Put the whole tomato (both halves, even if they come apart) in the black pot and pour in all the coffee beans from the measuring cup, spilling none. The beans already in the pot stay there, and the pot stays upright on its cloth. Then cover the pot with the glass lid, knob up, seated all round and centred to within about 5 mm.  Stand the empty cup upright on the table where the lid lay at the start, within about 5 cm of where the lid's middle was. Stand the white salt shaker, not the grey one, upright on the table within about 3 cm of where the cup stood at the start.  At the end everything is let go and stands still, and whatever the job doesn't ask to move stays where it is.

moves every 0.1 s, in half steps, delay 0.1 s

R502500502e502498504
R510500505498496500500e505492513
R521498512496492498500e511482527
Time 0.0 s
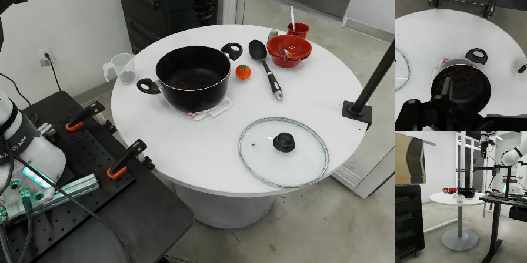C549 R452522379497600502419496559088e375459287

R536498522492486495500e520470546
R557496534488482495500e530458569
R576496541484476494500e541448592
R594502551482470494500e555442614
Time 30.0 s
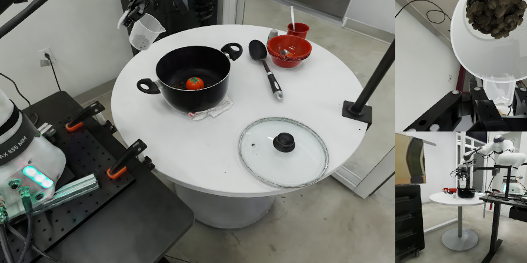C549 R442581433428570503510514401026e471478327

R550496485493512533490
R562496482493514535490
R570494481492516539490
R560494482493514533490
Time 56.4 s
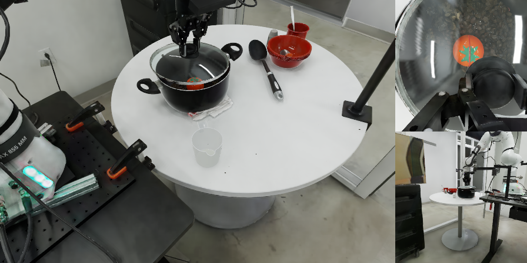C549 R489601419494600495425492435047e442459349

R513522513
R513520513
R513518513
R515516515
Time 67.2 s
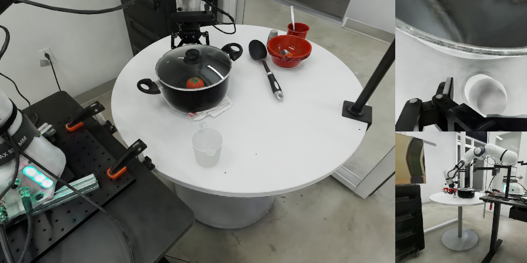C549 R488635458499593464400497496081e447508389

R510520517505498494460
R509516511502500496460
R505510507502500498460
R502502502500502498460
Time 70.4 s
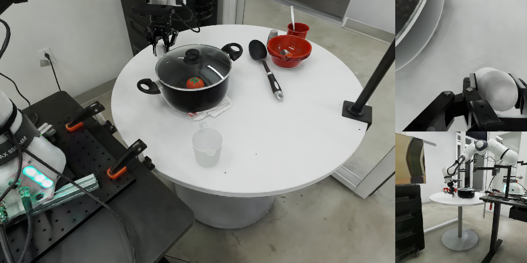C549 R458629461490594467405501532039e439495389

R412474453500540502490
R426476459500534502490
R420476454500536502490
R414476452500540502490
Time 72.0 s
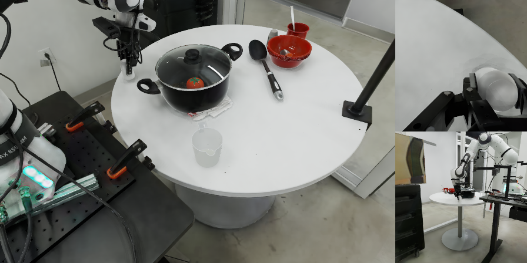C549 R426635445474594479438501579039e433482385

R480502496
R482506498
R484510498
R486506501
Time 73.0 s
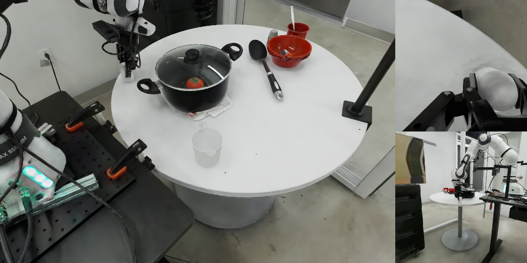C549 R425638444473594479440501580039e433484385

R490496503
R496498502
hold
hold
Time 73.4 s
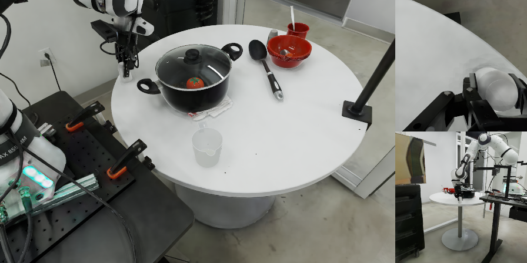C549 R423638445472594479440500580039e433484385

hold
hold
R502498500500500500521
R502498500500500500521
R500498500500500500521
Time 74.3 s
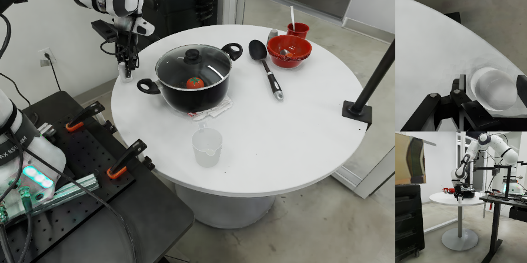C549 R424638445472594479440500580060e433483385

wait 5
R500488500
R500480500
R502452498
R505428494500498500500
R514400475500492498528
R524380454500486498528
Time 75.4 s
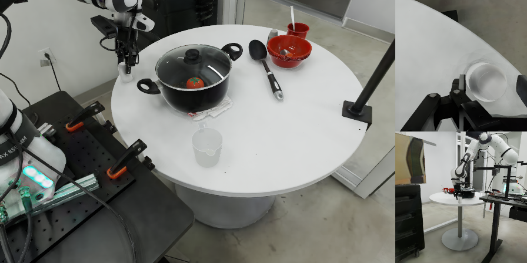C549 R424633447473594481441499580061e433481383

R543376426502476498525
R557378403504468496516
R564400394504464496506
R565418392505464494500
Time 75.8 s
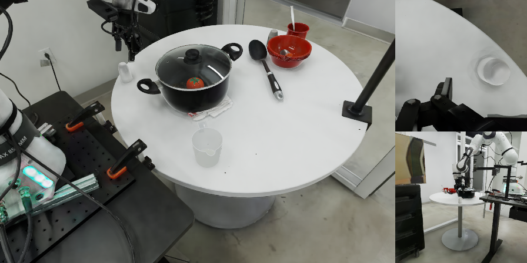C549 R431618442475595482434496575088e432469374

R560434395505464494500
R540452417502472496500
R540460421502472496500
R546464422505470494500
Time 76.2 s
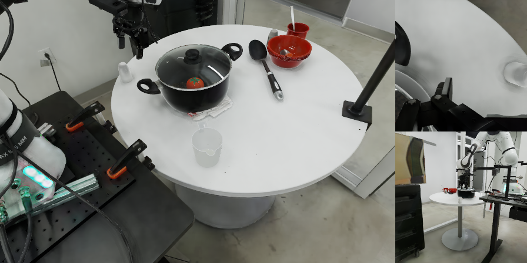C549 R440609430479596483424495565088e430461363

R554462417505466494500
R547468432505472494500
R551472431507472495500
R555478429509472493500
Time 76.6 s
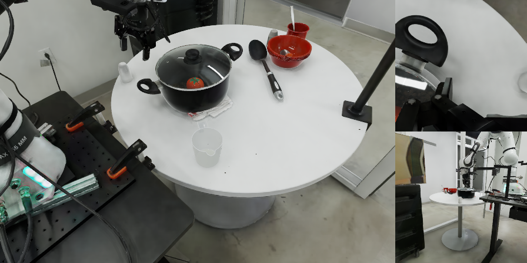C549 R446605421481597482417494555088e429456357

R564482420509468493500
R555486433507474493500
R557486431507474493500
R559488431509472493500
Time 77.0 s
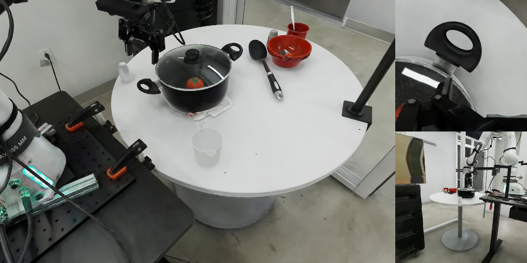C549 R454604412484597483411493545088e428454351

R566488424511468493500
R554490435509474493500
R557490431507472493500
R557490431507470493500
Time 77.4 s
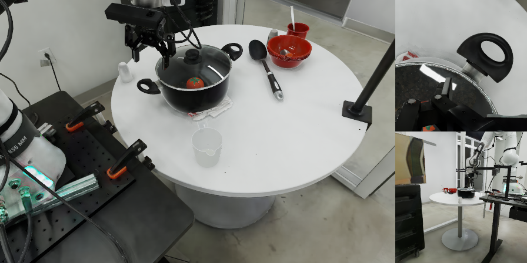C549 R462604404487598486406493534088e428452347

R564490424509468493500
R552490437507474493500
R557492433509474493500
R557494433509470493500
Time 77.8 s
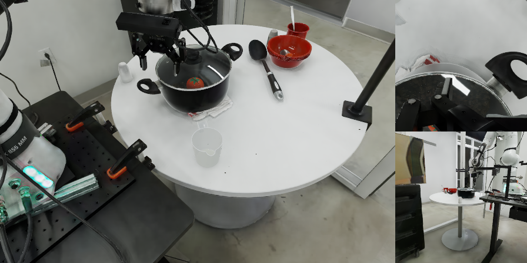C549 R470604395490599488403493523088e428451343

R563496426509468493500
R552496437507474493500
R554500437507472493500
R554504435509470493500
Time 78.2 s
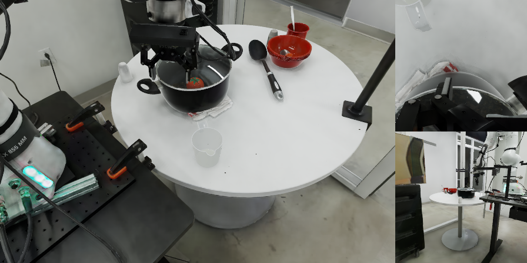C549 R478604386493599491401494511088e429450340

R561508427509466493500
R550506440507474495500
R550516442507474495500
R549526446507472495500
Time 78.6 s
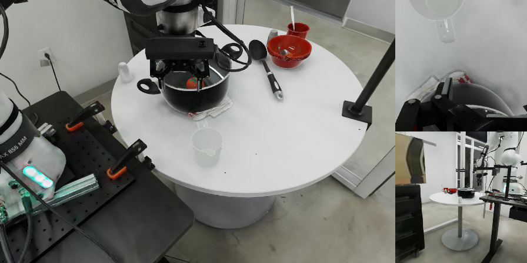C549 R485605377495600494400495499088e431450337

R549536446507470495500
R543536454504474496500
R538538461504478496500
R533534469504480496500
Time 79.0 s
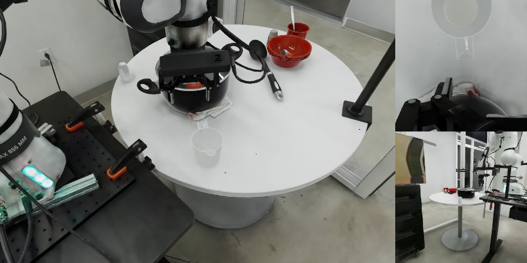C549 R491608370498600497401497488088e435451336

R533530475504482496500e545518492
R528528479504484498500e541518492
R528524485502486498500
R525520490502488498500
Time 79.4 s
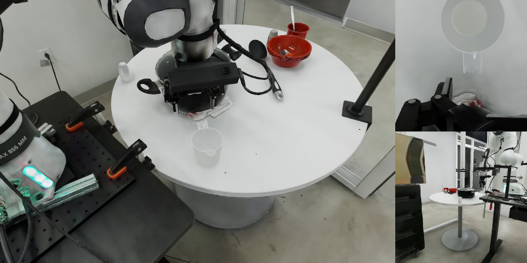C549 R493612366498600498402498482088e439453336

R525520494502488496500
R522520496502488496500
R523520494502488496500
R520516496502490498500
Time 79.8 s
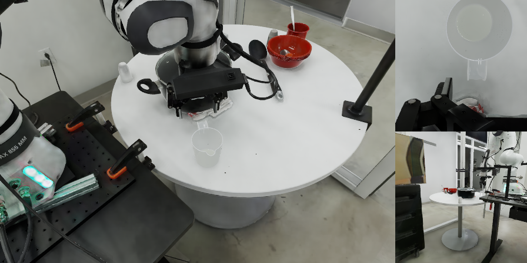C549 R495614364499600499402499479088e442454335

R518512498502490498500
R516510500500492498500
R514508503500494498500
R514506503500494498500
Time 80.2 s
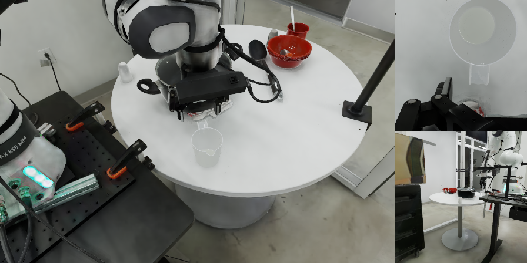C549 R496615363499600500403499477088e443455335

R514506503500494498500
R512506503
R508506501
R504504498
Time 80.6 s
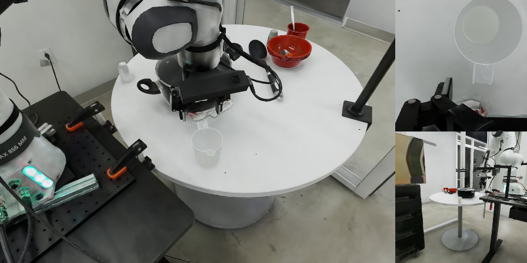C549 R497615364500600500403500475088e444456335

R502502496
hold
hold
hold
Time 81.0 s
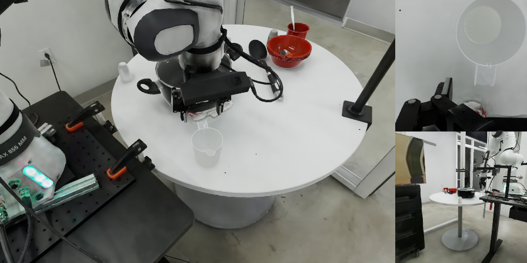C549 R498616363500600500403500474088e446456335

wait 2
R500512504
R499524508500504500500
R499544512
R496556518500506500500
R498560520500508500500
R498554522500508500500
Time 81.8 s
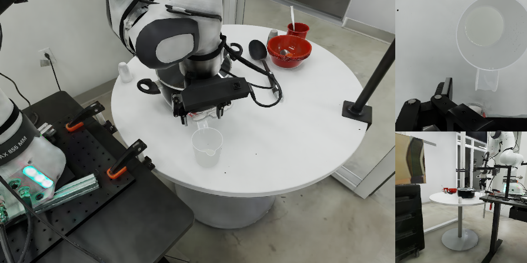C549 R498620364500600500403500474088e449459337

R500546520498508502500
R500534516498508500500
R503528514498508500500
R501524512500508500500
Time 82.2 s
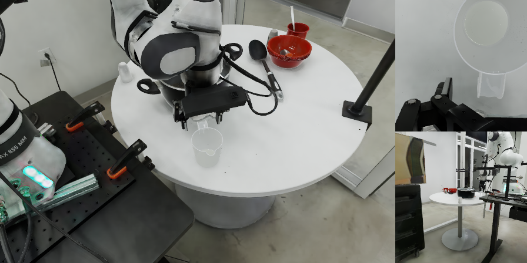C549 R498627365500600500403500476088e454463340

R499524510500506500500
R499524510500506500500
R499522510500506500500
R499518508498506500500
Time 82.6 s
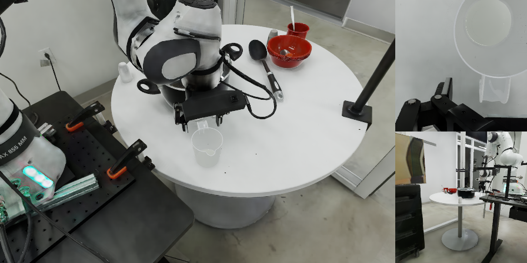C549 R498630366500600501403500476088e456465342

R499512508498506500500
R499506510498506500460
R499504510500506500460
R497502510500506500460
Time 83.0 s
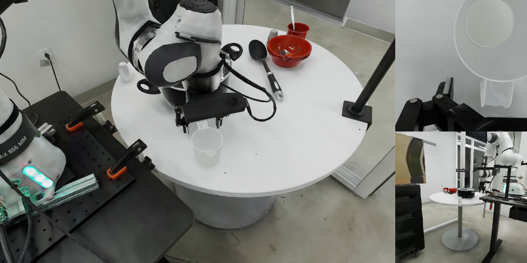C549 R498631366500600500403500476080e457467342

R497502508500506500460
R497502508500504500460
R497502506500502500460
R500502504500502500460
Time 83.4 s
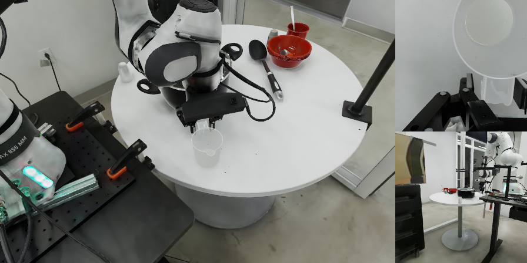C549 R498631366500600500402500478045e457467343

R500502500500502500465
R500500498500500500474
R500500498500500500474
R500500498500500500474
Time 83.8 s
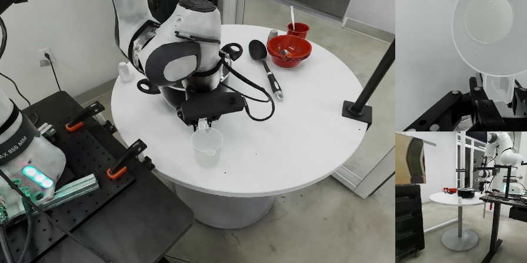C549 R498631367500600500402500479026e457467343

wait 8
R502492500
R504484500
R518468502
R532450503
R554440503
R570432505
R560440504
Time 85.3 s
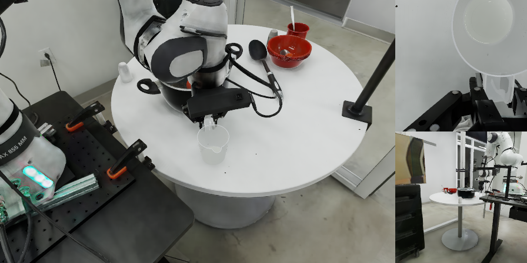C549 R503628368501600501402502480026e457466342

R568454504
R572466507497496506490
R577476509499496506490
R585484514499496506490
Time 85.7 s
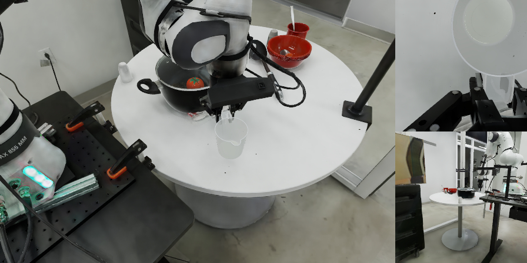C549 R515622368503600500402503480026e456465339

R589492517501496506490
R591498519501498508490
R593502519501498508490
R596504521501498508490
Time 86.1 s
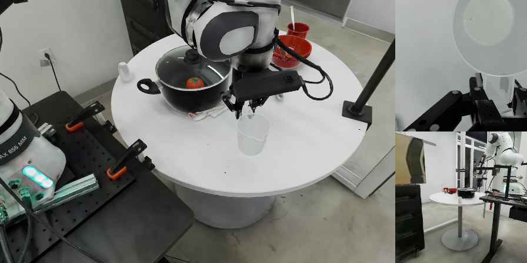C549 R527620368503600499402503480026e459467338

R592506523501496508490
R584516522503496508490
R572526523503496508490
R560530522503498508490
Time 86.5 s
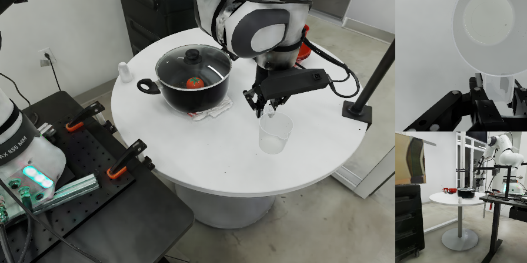C549 R542621369503600498402503480026e465474339

R540524520503498508490
R528524519503498508490
R519522516503498508490
R515520513503496508490
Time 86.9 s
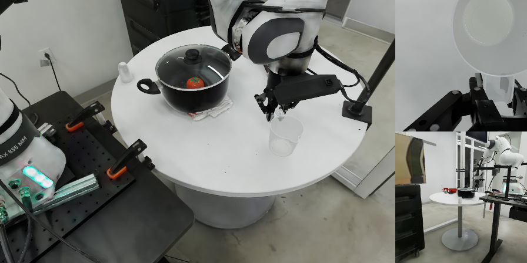C549 R549625370503600498402503480026e470480340

R511518513503496508490
R509514511503496508490
R505508511503498506490
R503506510503498506490
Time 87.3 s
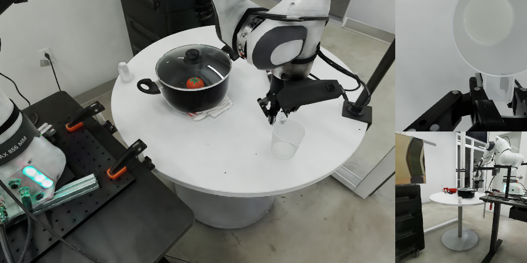C549 R551629371503600498402502480026e472484340

R501508510503498506490
R501510510503498506490
R499506510503498506490
R499502510503498506490
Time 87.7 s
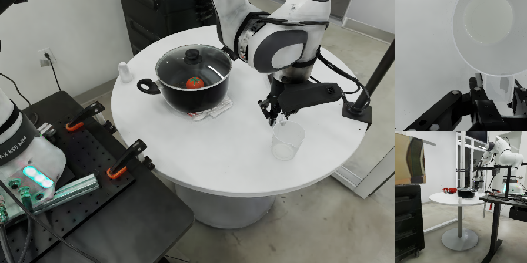C549 R552631371502600498402502480026e473485340

R497500510503498506490
R497500510503498506490
R495500510503498506490
R495500510503498506490
R495500510503498506490
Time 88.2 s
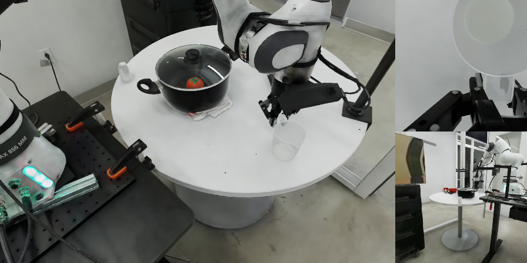C549 R552631371502600499402502480026e474486340

R495500508504498504490
R495500506
R496500504
hold
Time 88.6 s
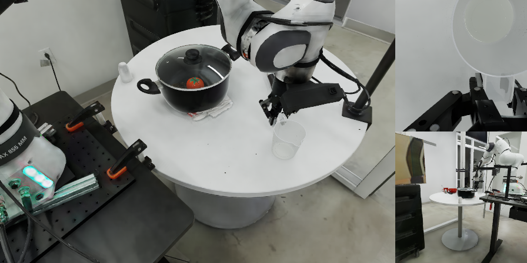C549 R552631372500600500402500479026e474486340

hold
hold
hold
hold
R498500498498500500522
